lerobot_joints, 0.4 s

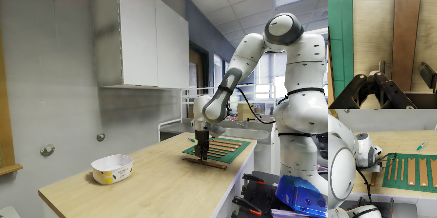R joints 24 -5 -24 -158 -5 153 4, 393 8 19, 0 0 -100, 0 100 0, 54. Camera 49 797 362, 60 -80 -7, -80 -60 -4
{"j1.pos": 23.8, "j2.pos": -4.7, "j3.pos": -24.0, "j4.pos": -157.6, "j5.pos": -5.1, "j6.pos": 153.2, "j7.pos": 4.5, "grip.pos": 64}

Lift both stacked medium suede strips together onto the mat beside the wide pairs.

{"j1.pos": 24.0, "j2.pos": -3.3, "j3.pos": -24.0, "j4.pos": -157.8, "j5.pos": -4.1, "j6.pos": 154.9, "j7.pos": 3.8, "grip.pos": 64}
